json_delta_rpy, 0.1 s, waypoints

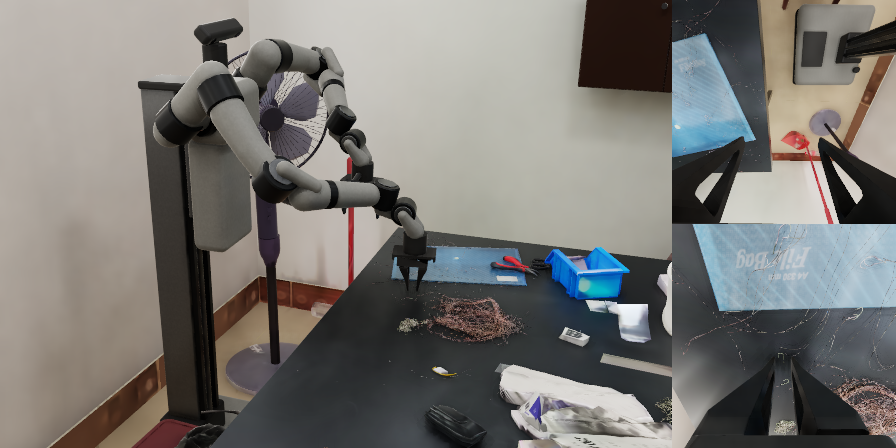R 488 -5 14, -1 -1 -100, 98 18 -1, 18. L 300 172 123, -2 -1 -100, -100 2 2, 89. Camera 898 -1726 815, -31 89 -34, 94 33 0

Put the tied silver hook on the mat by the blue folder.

{"right": {"position": {"x": 2.3, "y": -9.7, "z": 20.4}, "rotation": {"roll": 0.5, "pitch": -0.2, "yaw": -14.7}, "grip": 0.22}}
